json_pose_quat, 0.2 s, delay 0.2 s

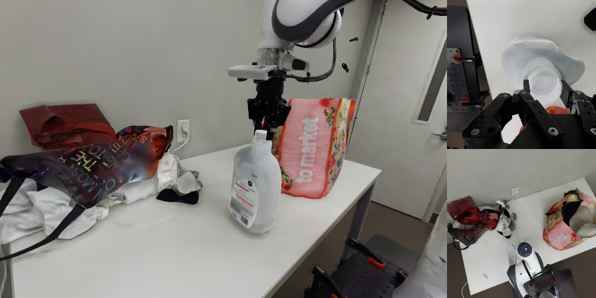R 431 119 295, 0 0 -100, 100 -4 0, 45. Camera 35 579 440, 74 -60 -32, -61 -79 7
{"arm": {"position": [0.431, 0.119, 0.295], "rotation": [0.002, -0.721, -0.693, 0.000], "gripper": 0.045}}

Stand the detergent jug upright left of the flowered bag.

{"arm": {"position": [0.432, 0.118, 0.286], "rotation": [0.002, -0.343, -0.939, -0.002], "gripper": 0.005}}
